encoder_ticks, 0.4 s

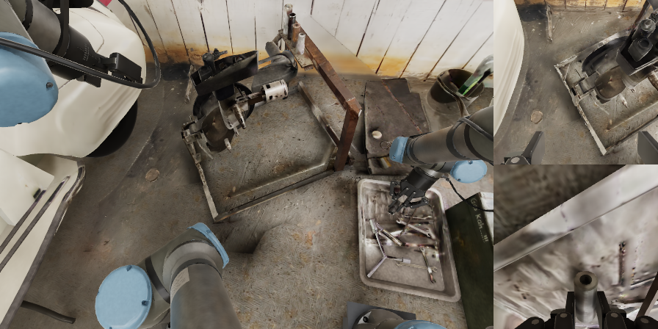R joints -99 -138 -105 -58 103 19, 436 -424 24, -44 27 -85, -52 -85 0, 23. L joints -45 -54 -110 -86 72 40, 372 346 603, 46 -1 -89, 3 -100 2, 88. Camera 33 4 944, 48 14 -87, 17 -98 -7
923,482,856,1388,3219,2264,23,1538,1429,795,1066,2867,2504,88

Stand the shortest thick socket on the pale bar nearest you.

923,510,852,1364,3218,2263,0,1538,1429,795,1066,2867,2504,88
